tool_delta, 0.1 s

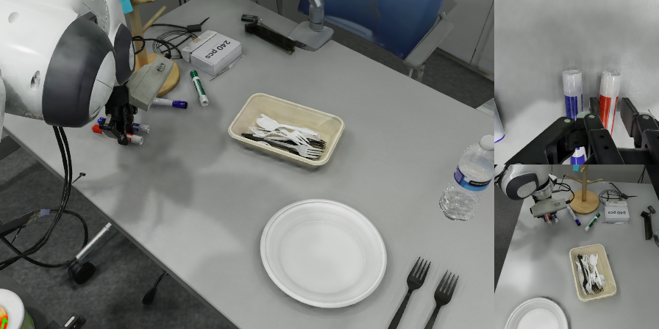R -264 825 813, -1 100 -1, -28 -1 -96, 28. Camera 841, 0 75 66, 100 0 0

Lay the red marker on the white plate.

R501499502501500500499
